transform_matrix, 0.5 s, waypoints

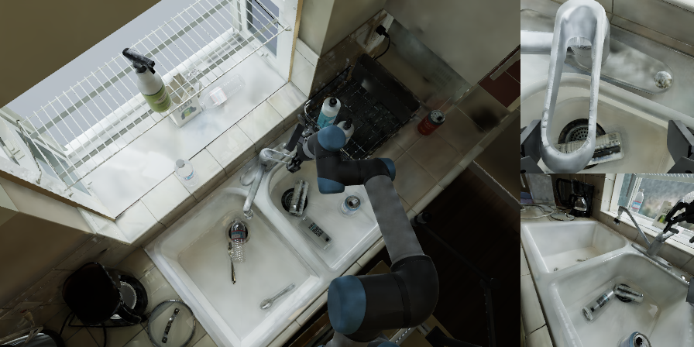R 671 -245 162, 31 13 -94, 38 -93 0, 85. Camera 416 135 1399, 22 -19 -96, -66 -75 0
matrix: 0.872 0.379 0.311 0.671 0.355 -0.925 0.132 -0.245 0.338 -0.005 -0.941 0.162; gripper: 0.085

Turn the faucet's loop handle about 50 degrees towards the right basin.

matrix: 0.872 0.378 0.312 0.656 0.354 -0.926 0.132 -0.238 0.339 -0.005 -0.941 0.230
